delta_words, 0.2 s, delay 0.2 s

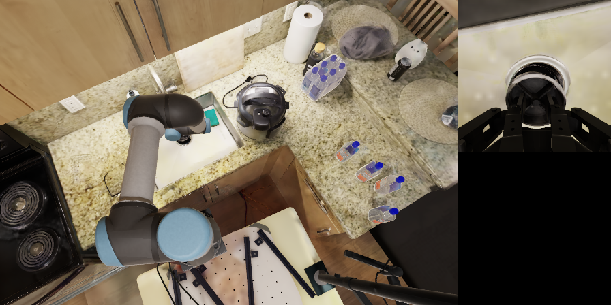R -277 1405 656, 1 100 -5, 95 0 31, 25. Camera 1458, 0 93 36, 100 0 0

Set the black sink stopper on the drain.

R right 3 down 5 close 25
